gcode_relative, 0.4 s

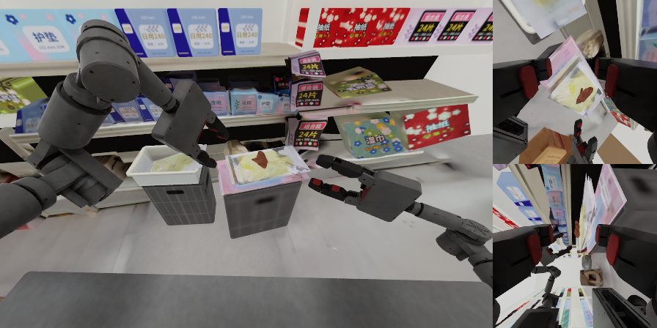R 603 -268 570, 52 85 -3, -2 -3 -100, 106. L 671 133 628, 48 -22 -85, 75 -39 53, 106. Base. Camera 133 3 1051, 73 2 -68, 2 -100 0

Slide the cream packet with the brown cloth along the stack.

M100 (base) 9.4 -17.4 0.0
